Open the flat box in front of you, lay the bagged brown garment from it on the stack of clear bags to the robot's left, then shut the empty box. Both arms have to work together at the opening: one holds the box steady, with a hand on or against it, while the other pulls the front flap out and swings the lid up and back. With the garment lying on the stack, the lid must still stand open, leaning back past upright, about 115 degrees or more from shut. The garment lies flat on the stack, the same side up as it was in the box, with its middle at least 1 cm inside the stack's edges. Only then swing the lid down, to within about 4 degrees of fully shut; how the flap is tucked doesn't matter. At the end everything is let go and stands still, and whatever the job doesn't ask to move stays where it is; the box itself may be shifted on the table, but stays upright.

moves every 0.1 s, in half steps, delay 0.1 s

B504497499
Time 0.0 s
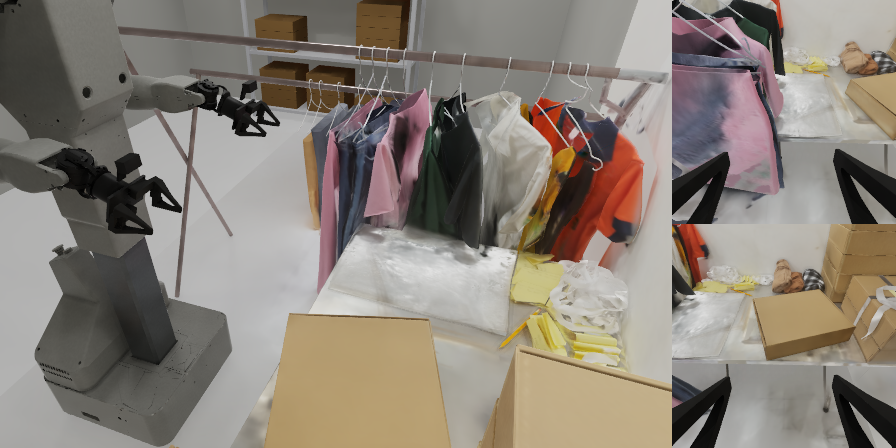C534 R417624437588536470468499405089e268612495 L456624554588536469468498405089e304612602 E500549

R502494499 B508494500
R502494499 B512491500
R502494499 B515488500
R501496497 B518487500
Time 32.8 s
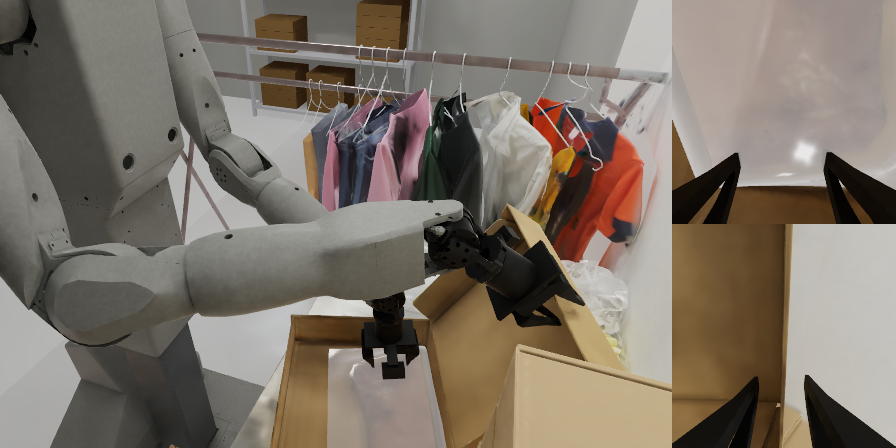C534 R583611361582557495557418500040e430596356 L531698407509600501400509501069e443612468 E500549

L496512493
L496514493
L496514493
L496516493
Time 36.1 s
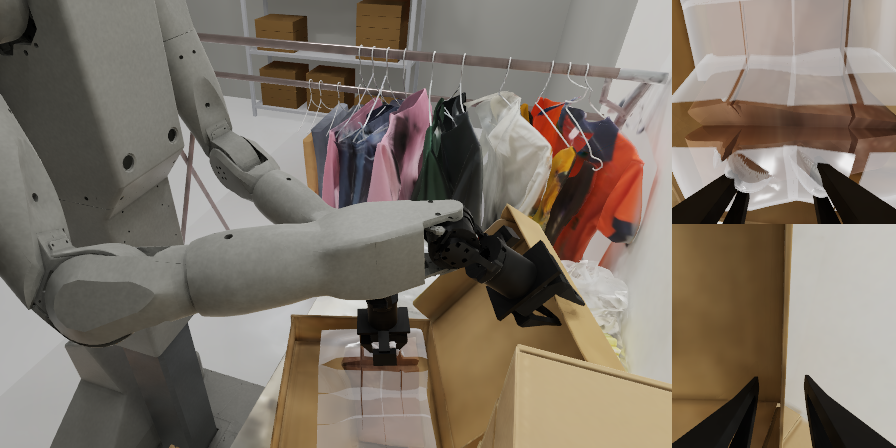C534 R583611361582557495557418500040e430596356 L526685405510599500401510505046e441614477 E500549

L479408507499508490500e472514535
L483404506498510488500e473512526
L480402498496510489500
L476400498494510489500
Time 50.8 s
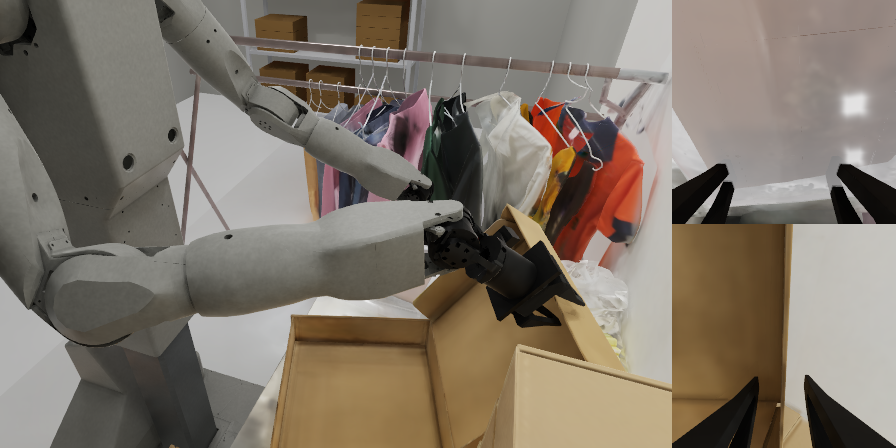C534 R583611361582557495557418500040e430596356 L563701506512599503415509552072e458603524 E500549

L505440502
L515432506
L509426495497500492500
L502422482496500489500
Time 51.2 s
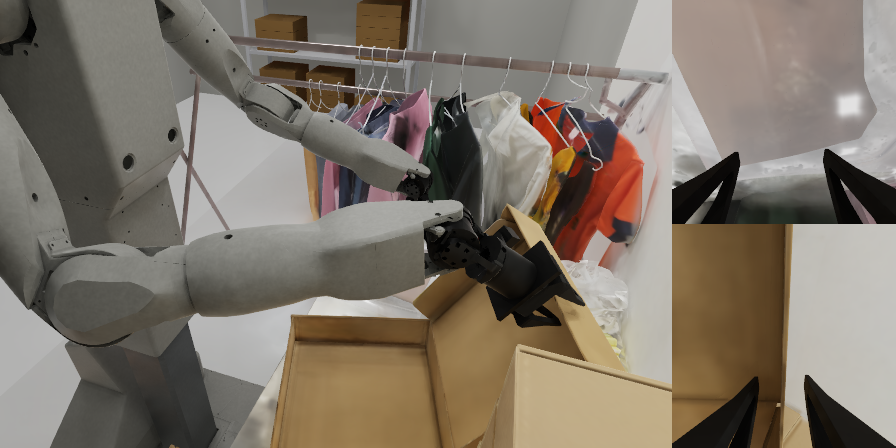C534 R583611361582557495557418500040e430596356 L561690505512599503415509552072e454603531 E500549

L492420471495502487500
L483424470494502487500
L482422466494502487500
L485420469494500487500
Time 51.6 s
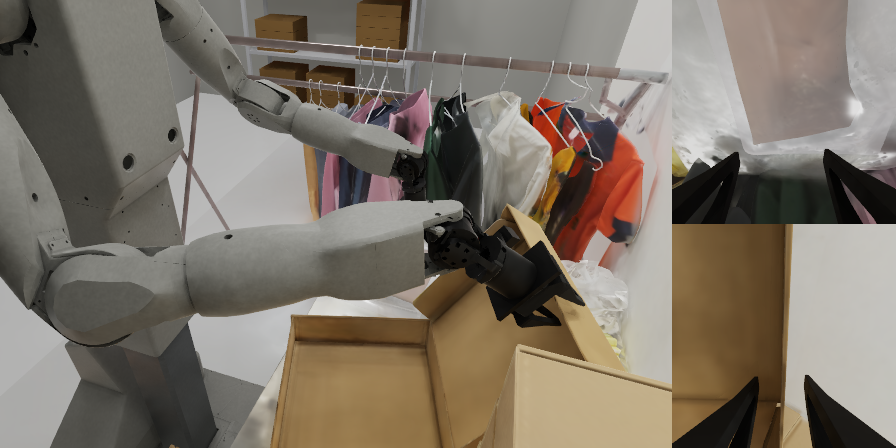C534 R583611361582557495557418500040e430596356 L558678500518598499416516552072e449603537 E500549

L486416467493500486500
L488416466493502486500
L494448481497502491500
L502478493
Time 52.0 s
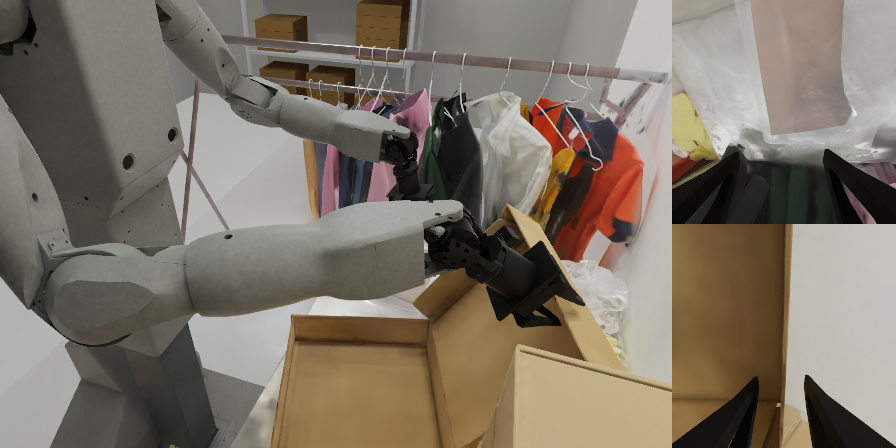C534 R583611361582557495557418500040e430596356 L555663493526597494418525552072e443603543 E500549

L507490502
L509490501
L509490501
L509490501
L505494502
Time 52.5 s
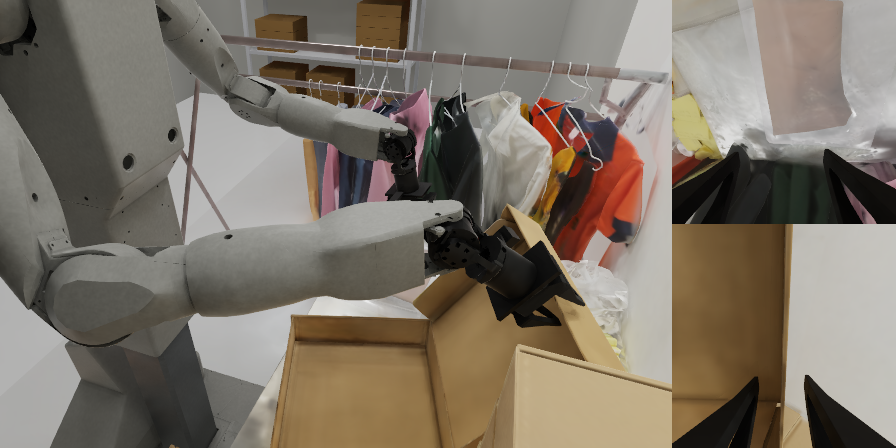C534 R583611361582557495557418500040e430596356 L554662493526596494418525552072e442603543 E500549

L504496501
hold
hold
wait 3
R500500500500500500460
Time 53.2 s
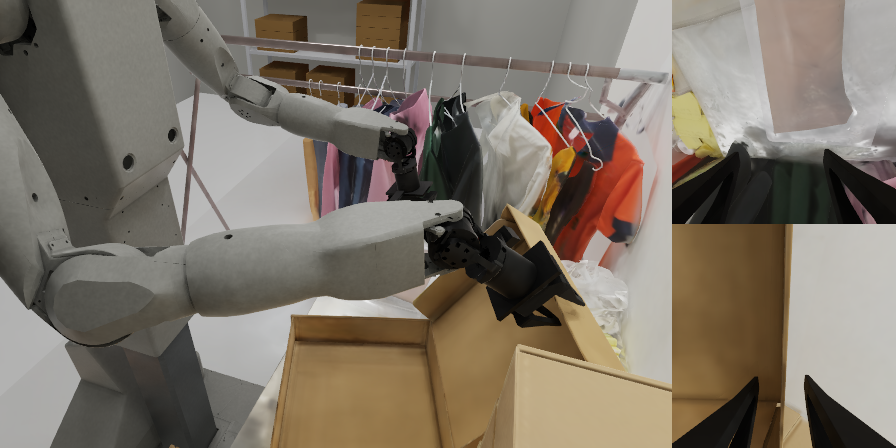C534 R583611361582557495557418500040e430596356 L555662493527596494418526552072e442602544 E500549

R500498500500500500460
R500500500500500500475
hold
hold
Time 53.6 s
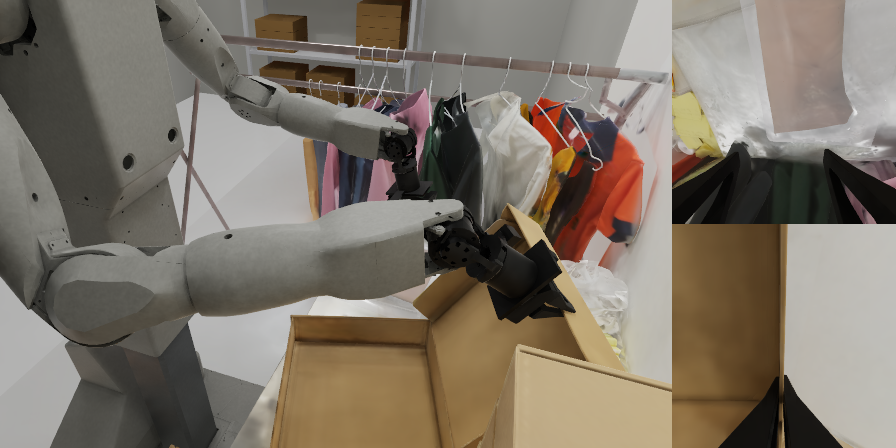C534 R584611360583556495556417499003e430596356 L555662493527596494418526552072e442602543 E500549

hold
hold
R470492500501500489497
R441482499499500477497
R426488500499500473497
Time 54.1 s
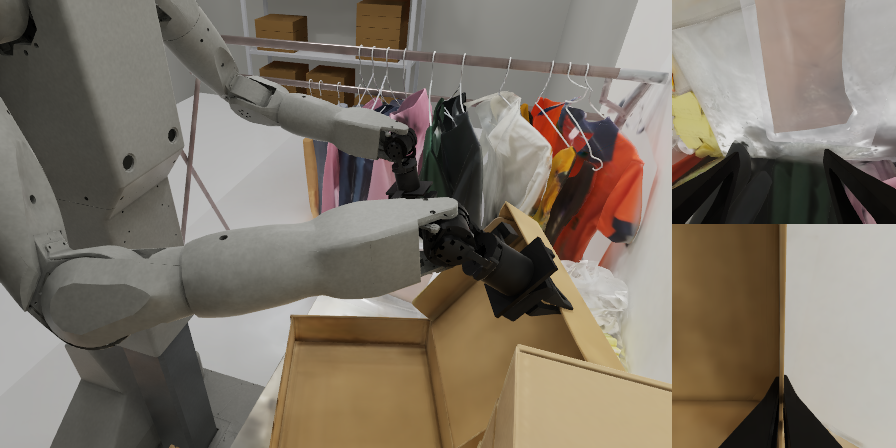C534 R581608361585552495552415499003e426598356 L555662493527596494418526551072e442602544 E500549

R423500497498500475497
R423494499500500475497
R425490503500500475497
R424496501500500475497
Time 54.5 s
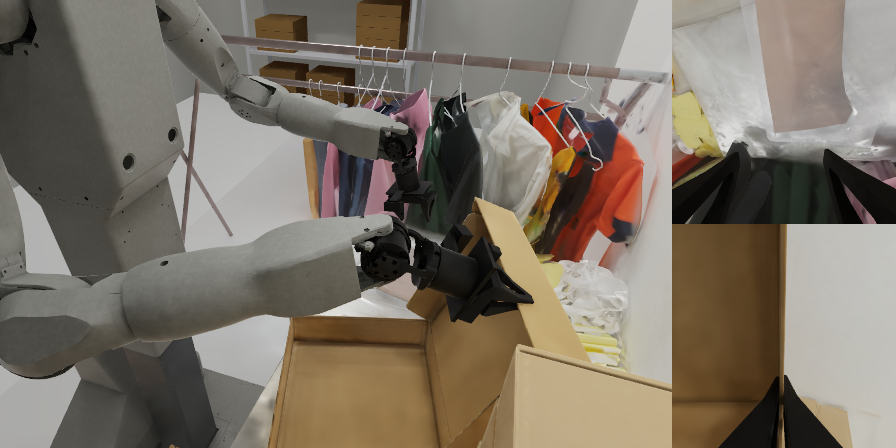C534 R567606361593536494536407499003e409606353 L555662493527596494418526551072e442602544 E500549

R422500501500498475497
R424500501500500477497
R423506499500500477497
R422510501500500475497
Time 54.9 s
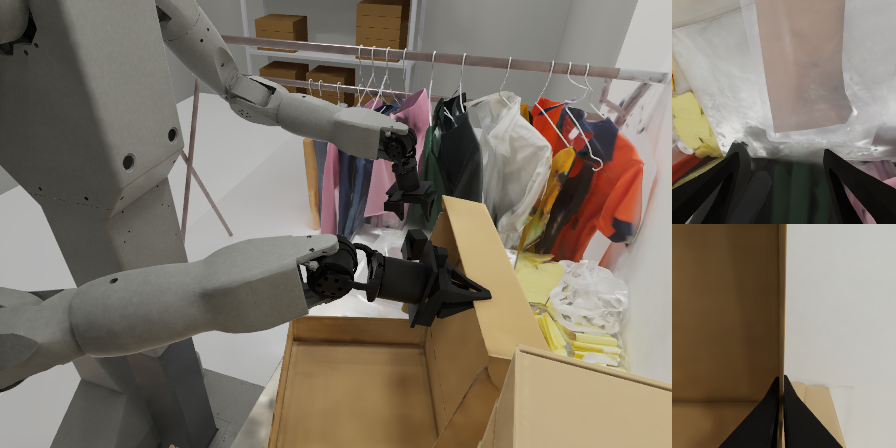C534 R553605361598519495519402500003e391612352 L555662493527596494418526551072e442602544 E500549

R422512501500500475497
R424516501500500477497
R424518501500500477497
R426518500500500477497
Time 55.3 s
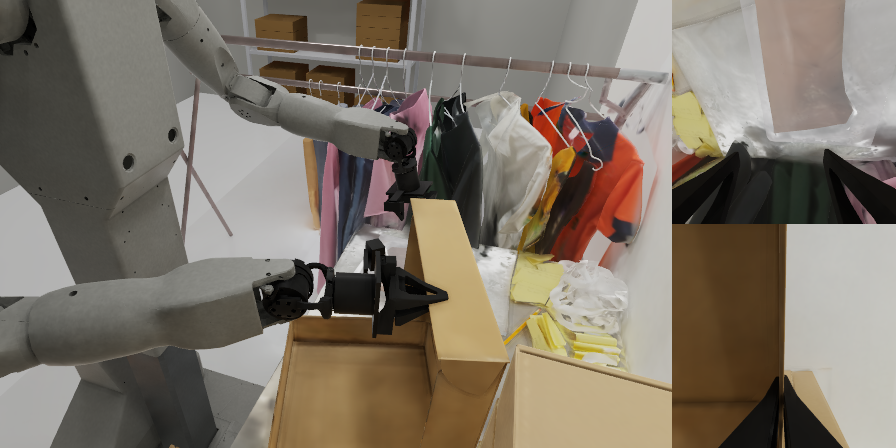C534 R538606362600501494501400501003e375614353 L555662493527596494418526551072e442602544 E500549

R426522500500500477497
R426526500500500477497
R428526499500500477497
R458516500500500487522
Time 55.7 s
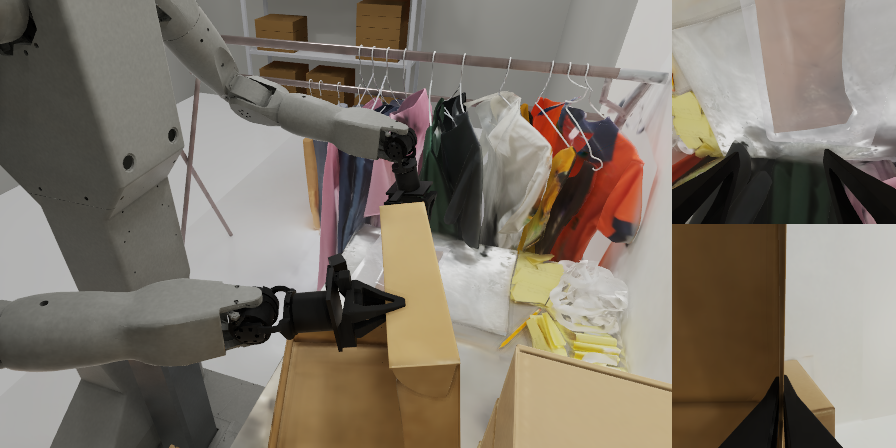C534 R524609362598483494483401501003e363615356 L555662493527596494418526551072e442602544 E500549

R485508499501500497522
R501498497502500499517
R501490497
R501490497
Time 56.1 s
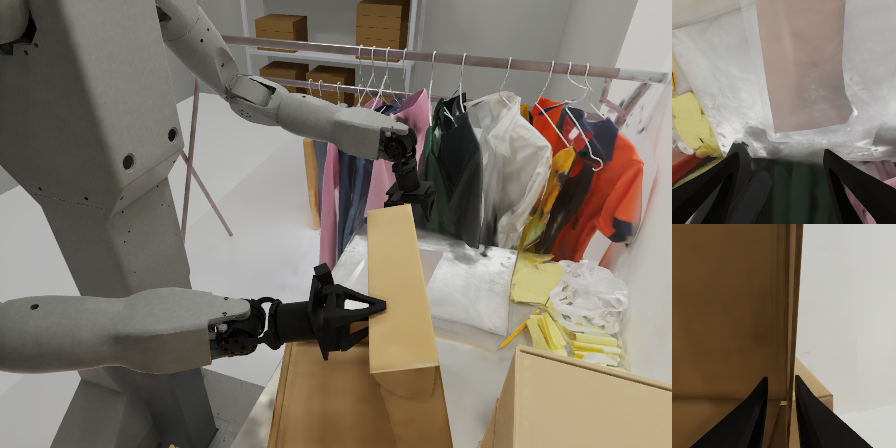C534 R520612362598481494481402502024e358615357 L555662493527596494418526551072e442602543 E500549

R499492498
R500492500
R470500500501500502500
R441506501
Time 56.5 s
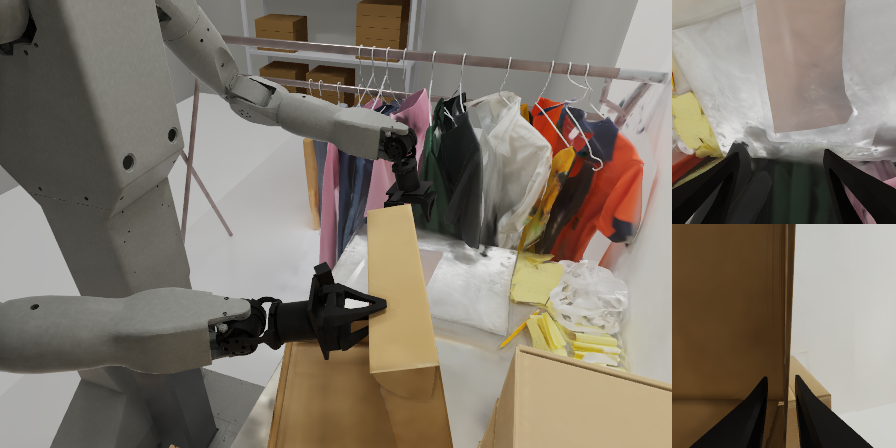C534 R520611362598480494480402502024e357615357 L555662493527596494418526551072e442602543 E500549

R433514502499500504500
R457502504501500523500
R484470503502500537500
R504432499499500534500
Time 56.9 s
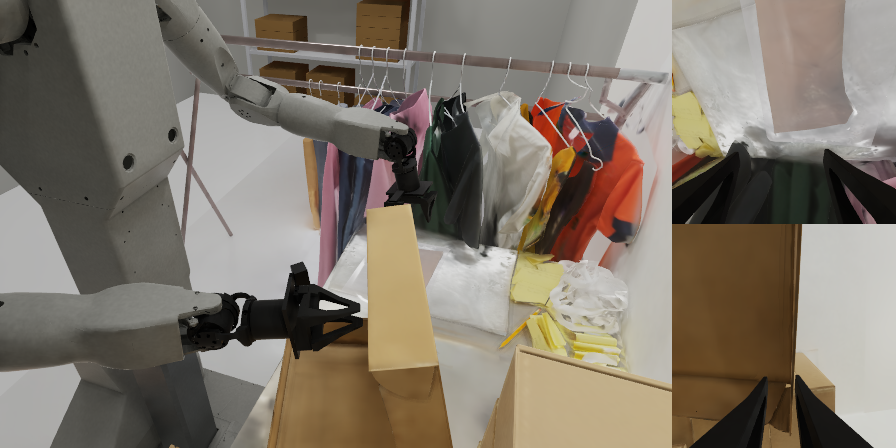C534 R510613364600493495493400500024e349612354 L555662493527596494418526551072e442602544 E500549

R514432493498500532500
R528454497499500534494
R539466497499500534494
R554474498501500534489
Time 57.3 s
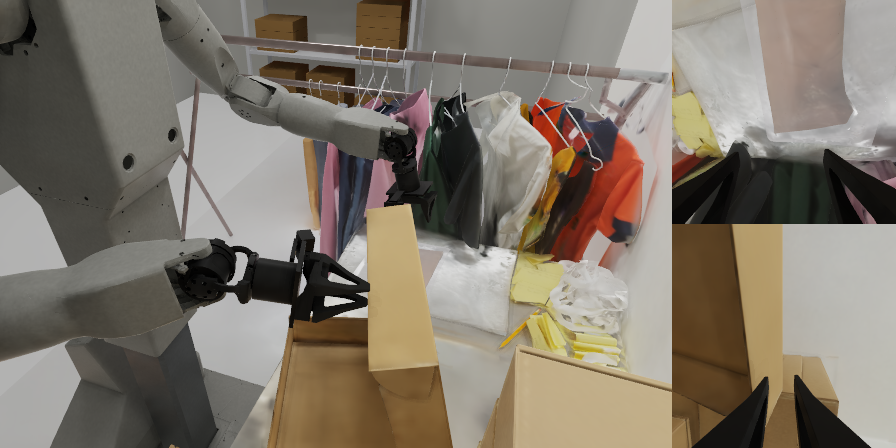C534 R514604363598520495520402500020e354610345 L555662493527596494418526552072e443602543 E500549

R558476497502500529493
R544478498500500519500e572490475
R544486498500500519500e573488479
R529496498501500516500
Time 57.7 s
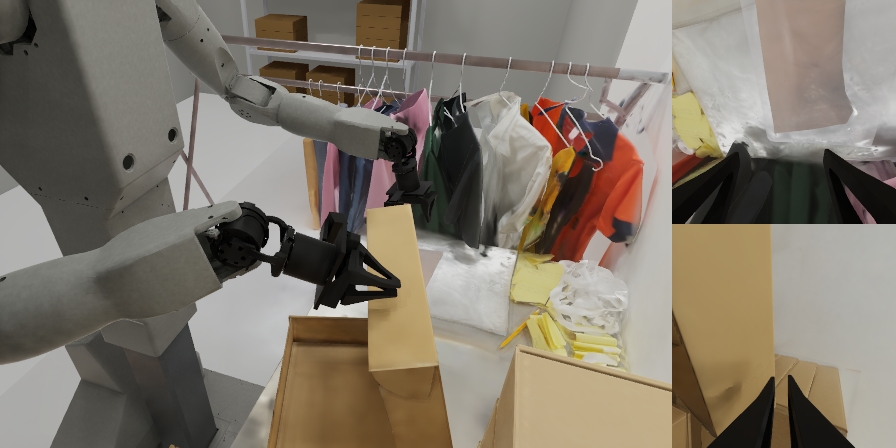C534 R523601362592539495539408500011e370608340 L555662493527596494418526551072e442602543 E500549

R537496498501500521500
R530492496500502517500
R547496501501500523488
R552506499501500527488
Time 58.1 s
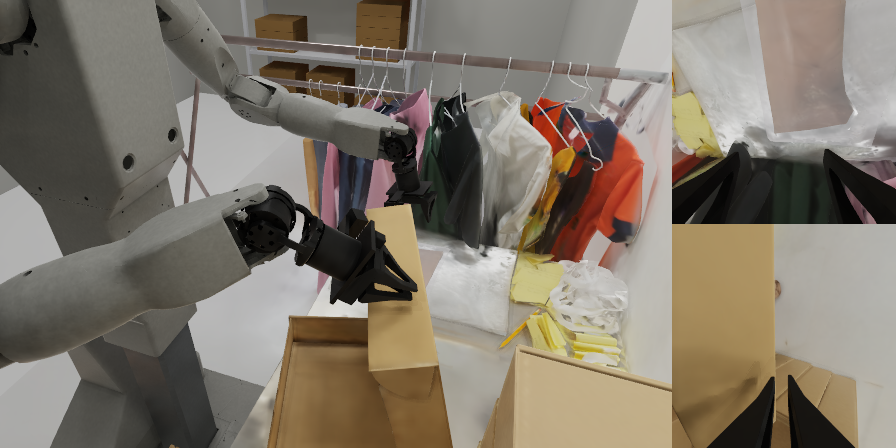C534 R529603361585553495553415500006e381606338 L555662493527596494418526552072e443602543 E500549

R543506502501500521500
R540512501503502520500
R537544502502500531500
R499556504502500525500
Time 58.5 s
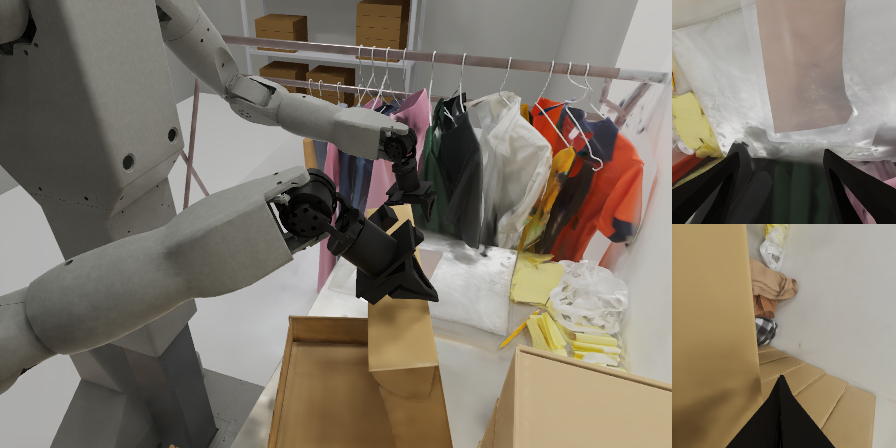C534 R536607361573568494568426498000e394604338 L555662493527596494418526552072e442602543 E500549

R460536507501500510500
R438538504500500506500
R428554499501500508500
R423558499501500510500
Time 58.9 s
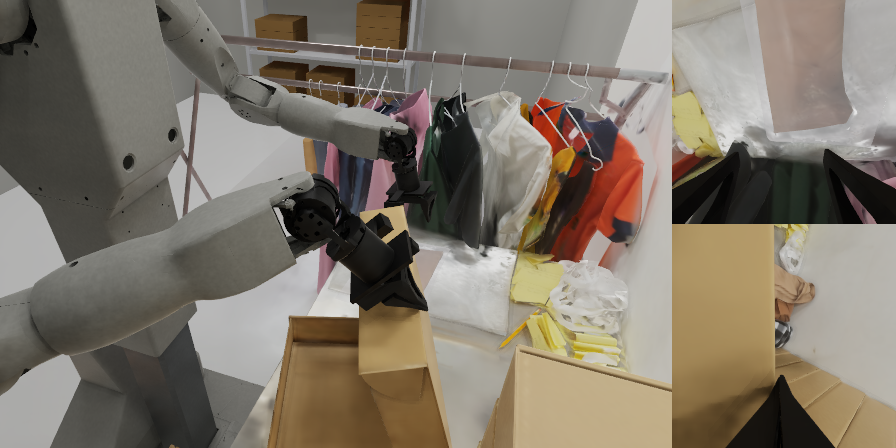C534 R532611363570571496571430499000e393604337 L555662493527596494418526551072e442602544 E500549

R419566498500502513500
R417572499499502511500
R417576499499502511500
R415582498500502513500
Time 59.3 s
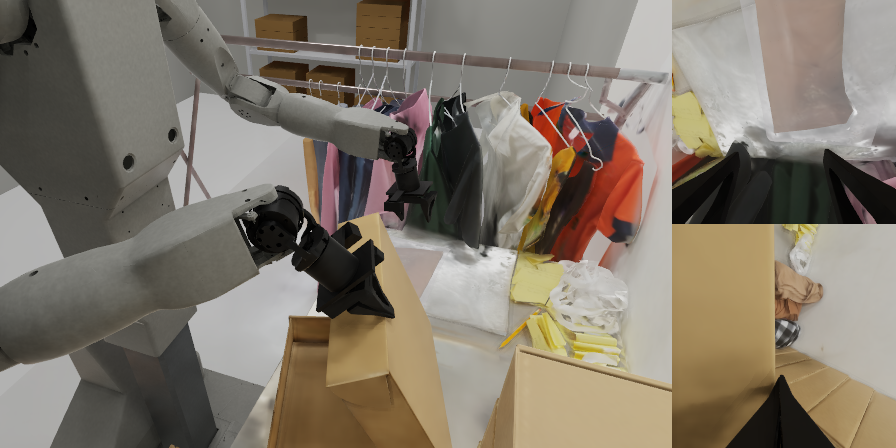C534 R520615363570571496571429500000e380605335 L555662493527596494418526551072e442602544 E500549

R417588499501502510500
R418594496501502508500
R419594498500502506500
R433570502
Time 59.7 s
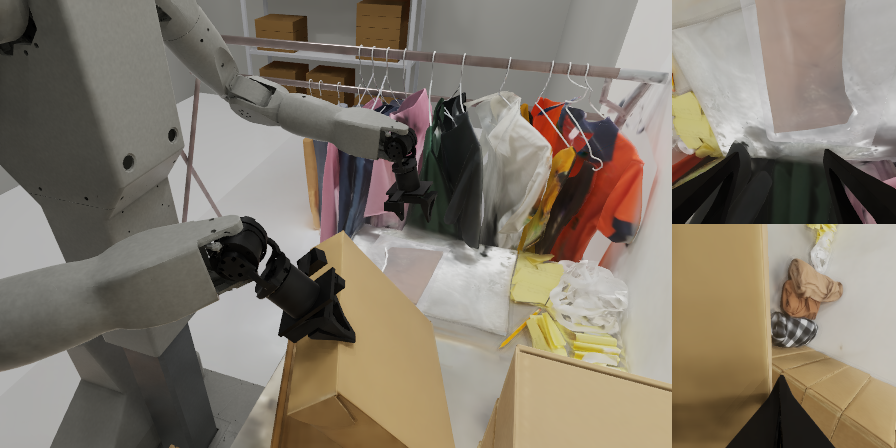C534 R507629363568573496573432499000e366605335 L555662493527596494418526551072e442602543 E500549

R439560502499500498500
R445556500501500496500
R447564499499500496500
R444574504499500498500
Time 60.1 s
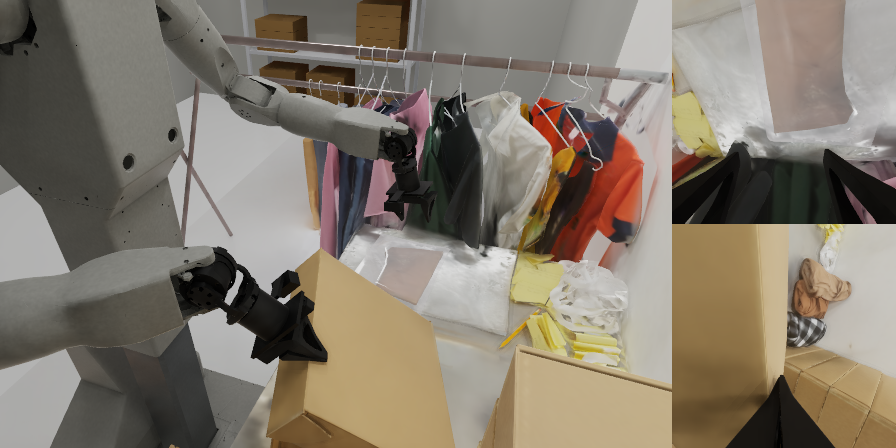C534 R496640363572569495569428498000e351604336 L555662493527596494418526551072e442602543 E500549

R448574503
R453574504500500500500
R456574502499500498500
R458574502499500498500
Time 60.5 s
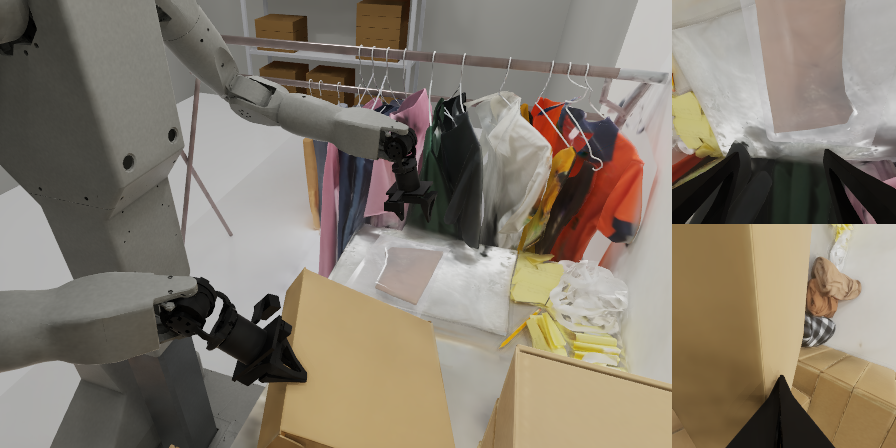C534 R488653362574567495567426499000e342603339 L555662493527596494418526551072e442602543 E500549

R461578505500500500500
R466580505501500497500
R475566507
R477562506
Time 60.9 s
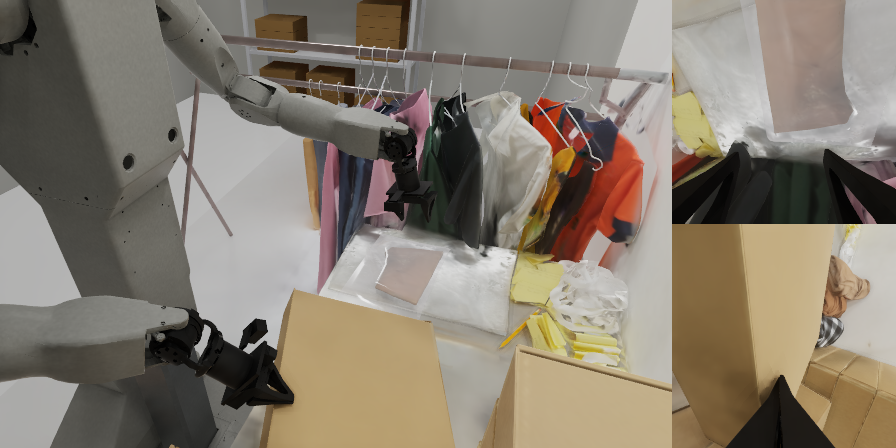C534 R483665362576565495565424499000e338604342 L555662493527596494418526551072e442602543 E500549

R485556505
R491536505
R493532504
R495530504
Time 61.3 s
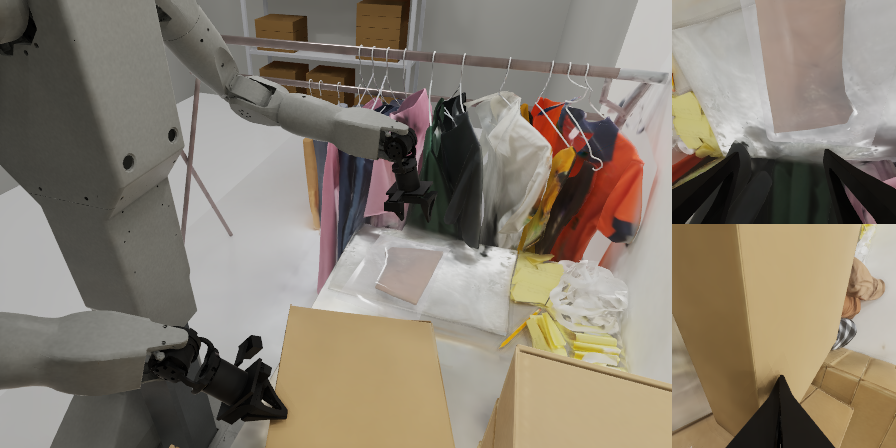C534 R480675362575566495566425499000e337605345 L555662493527596494418526551072e442602543 E500549

R496532506
R494524506
R496516506
R497516503
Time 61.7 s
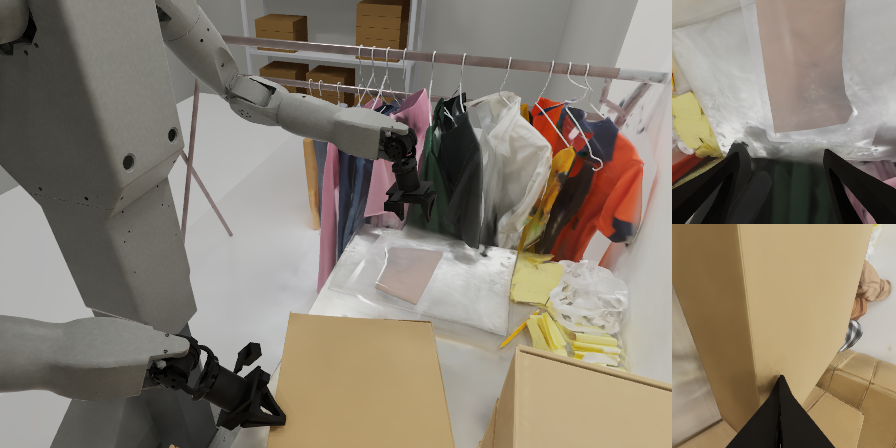C534 R479680363575566495566425499000e337606346 L555662493527596494418526551072e442602543 E500549

R498518505
R496520506
R498516505
R498516505
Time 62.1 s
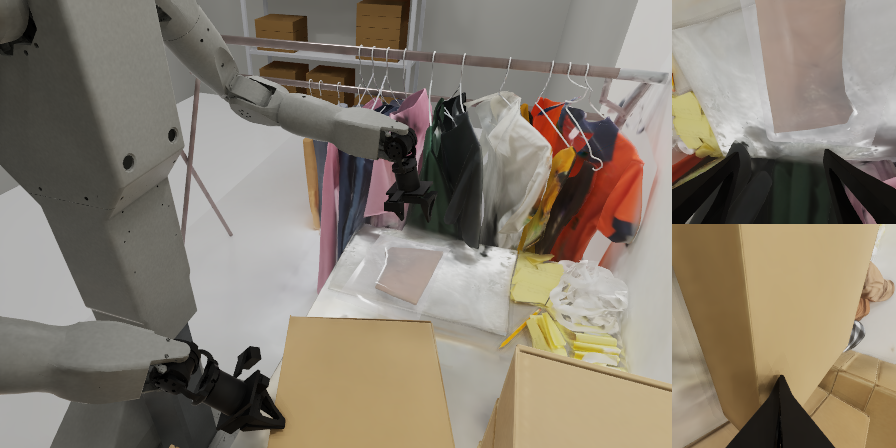C534 R479683363575566495566425499000e338607347 L555662493527596494418526551072e442602543 E500549

R499512504
R499506504
R499500504
hold
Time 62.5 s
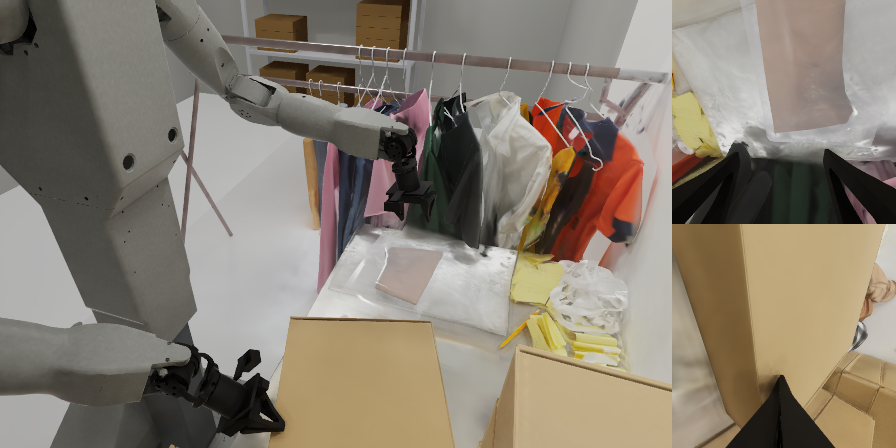C534 R479685363575566495566425499000e337607347 L555662493527596494418526551072e442602543 E500549

hold
R489480504
R476460504
R463448502500500500514
R451456493499502503506
R434460497499500503534
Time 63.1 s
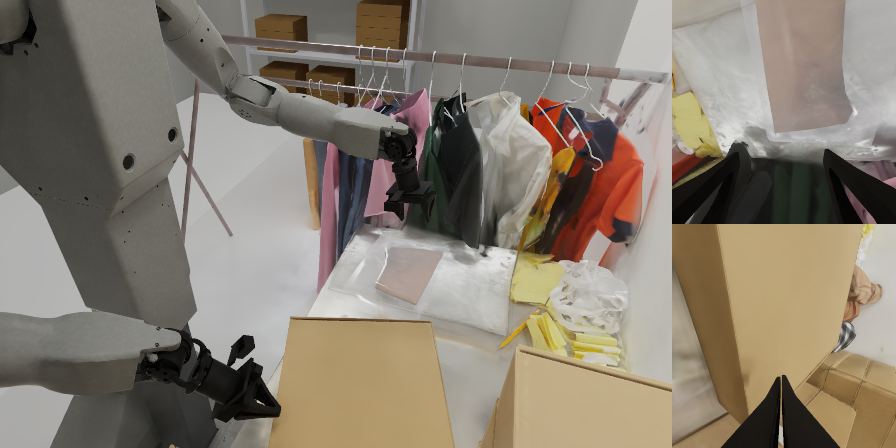C534 R476676365576564496564424499004e333603345 L555662493527596494418526551072e442602543 E500549

R418462503501500502530
R427472504501500502540
R446488502499500504538
R466492501499500503526
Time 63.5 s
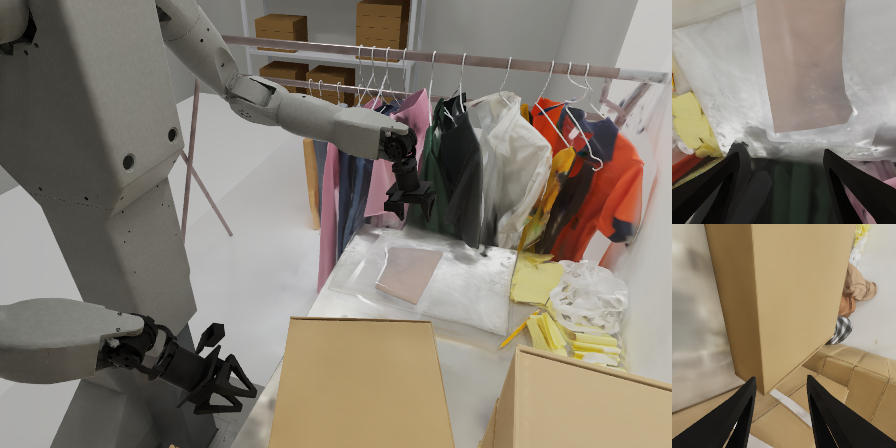C534 R463669365576565496565424499053e323596341 L555662493527596494418526551072e442602543 E500549

R478488497500500500509
R482490496
R480494496
R480496498
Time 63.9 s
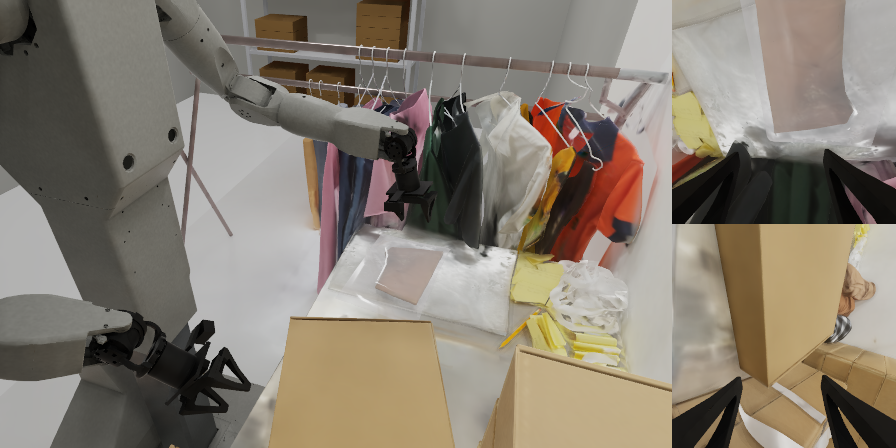C534 R460667365576565496565424500069e319593339 L555662493527596494418526551072e443602543 E500549

R481494500
R484492497
R486496496
R492500496
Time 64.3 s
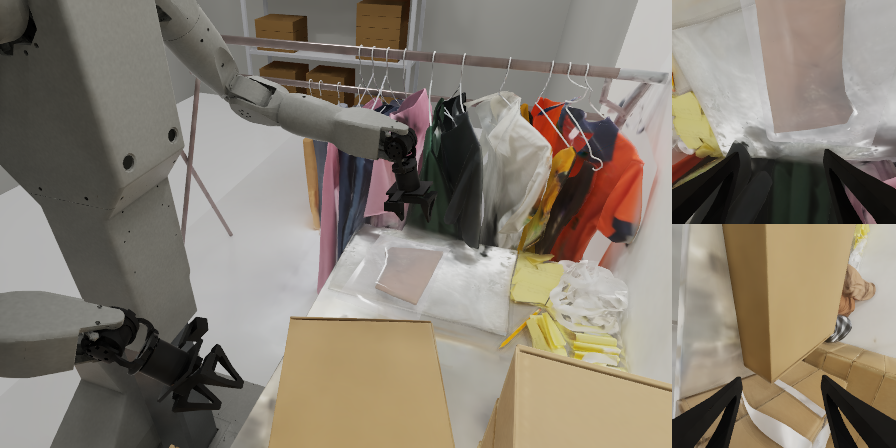C534 R457666365576565496565424500069e317591338 L555662493527596494418526551072e443602543 E500549

R495500498
R497500497
R499500496
R497500497
R499500496
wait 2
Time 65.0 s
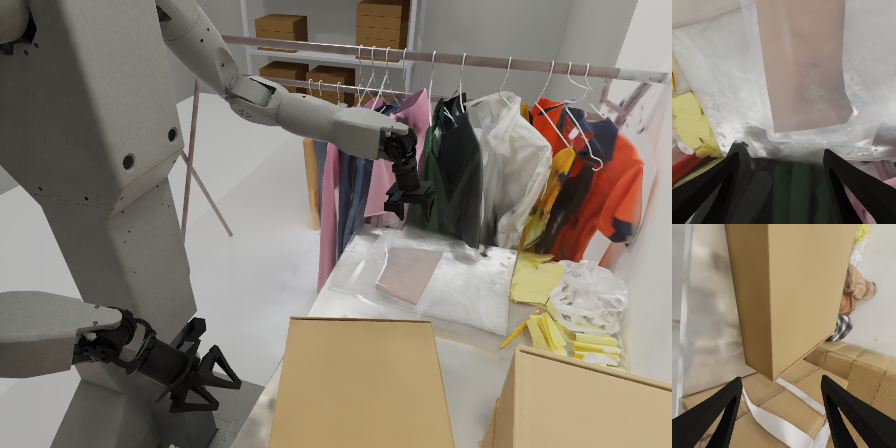C534 R456666365576565496565424499069e317590338 L555662493527596494418526551072e443602543 E500549

hold
hold
hold
hold
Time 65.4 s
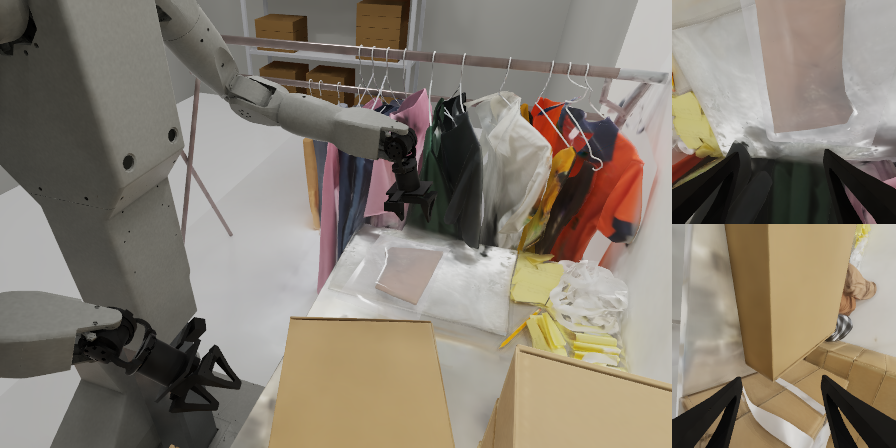C534 R456666365576565496565424499069e317590338 L555662493527596494418526551072e443602543 E500549

hold
hold
hold
hold
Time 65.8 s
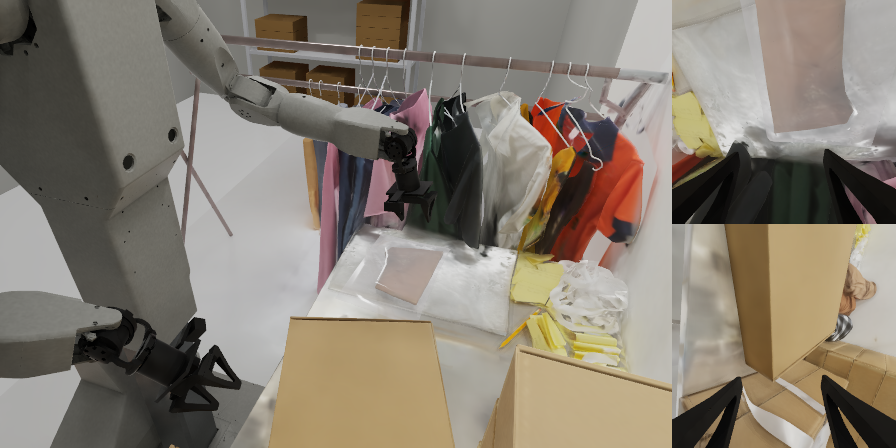C534 R456666365576565496565424499069e317590338 L555662493527596494418526551072e443602543 E500549

hold
hold
hold
